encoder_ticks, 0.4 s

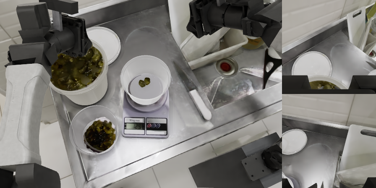R joints 14 92 84 -28 -1 -1, 440 -222 220, 78 21 -59, 25 -97 0, 46. L joints -17 121 117 -35 26 11, 513 104 201, 54 -62 -57, -69 -71 13, 22. Camera 84 99 764, 35 -14 -92, -38 -93 0
2203,3099,3008,1726,2035,2042,46,1855,3425,3377,1651,2344,2172,22

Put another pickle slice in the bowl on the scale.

2203,3099,3008,1726,2035,2042,45,1856,3406,3380,1649,2341,2167,22
